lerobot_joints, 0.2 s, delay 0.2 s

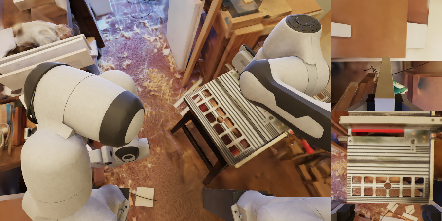R joints 7 -22 5 -146 2 123 113, 400 -215 266, -1 -1 -100, -84 -55 1, 77. L joints -25 30 2 -162 51 99 125, 141 412 45, -30 95 -2, -3 1 100, 15. Camera 72 62 852, 37 2 -93, 4 -100 0
{"right_j1.pos": 7.2, "right_j2.pos": -22.2, "right_j3.pos": 5.5, "right_j4.pos": -145.6, "right_j5.pos": 2.3, "right_j6.pos": 123.2, "right_j7.pos": 112.7, "right_grip.pos": 98, "left_j1.pos": -24.6, "left_j2.pos": 29.6, "left_j3.pos": 2.3, "left_j4.pos": -161.9, "left_j5.pos": 50.7, "left_j6.pos": 99.2, "left_j7.pos": 125.3, "left_grip.pos": 20}

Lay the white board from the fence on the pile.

{"right_j1.pos": 7.2, "right_j2.pos": -22.2, "right_j3.pos": 5.5, "right_j4.pos": -145.6, "right_j5.pos": 2.3, "right_j6.pos": 123.2, "right_j7.pos": 112.7, "right_grip.pos": 100, "left_j1.pos": -23.6, "left_j2.pos": 30.7, "left_j3.pos": 2.6, "left_j4.pos": -162.6, "left_j5.pos": 54.1, "left_j6.pos": 98.7, "left_j7.pos": 124.5, "left_grip.pos": 47}
